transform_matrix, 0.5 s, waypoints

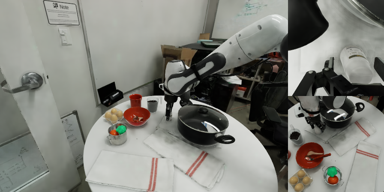R 740 -155 30, 0 0 -100, -30 95 0, 67. Camera 454 509 533, 51 -73 -46, -81 -58 1
matrix: -0.953 -0.301 -0.004 0.740 -0.301 0.953 0.003 -0.155 0.002 0.004 -1.000 0.030; gripper: 0.067

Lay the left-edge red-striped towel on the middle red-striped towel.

matrix: -0.954 -0.301 -0.004 0.739 -0.301 0.954 0.003 -0.139 0.003 0.004 -1.000 0.114
